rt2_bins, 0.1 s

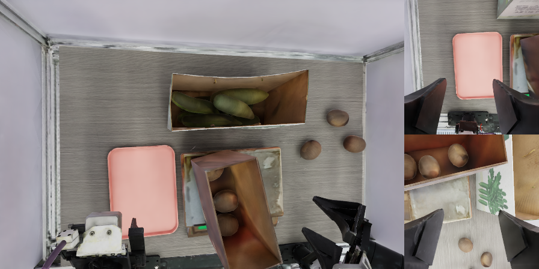R 279 -98 404, 30 70 -66, 93 -4 38, 75. L 285 289 380, 66 0 -75, 0 -100 0, 65. Camera 455 204 852, -1 -17 -99, 0 -99 17

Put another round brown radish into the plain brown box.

0 133 122 125 127 129 126 35 128 128 128 128 128 128 66
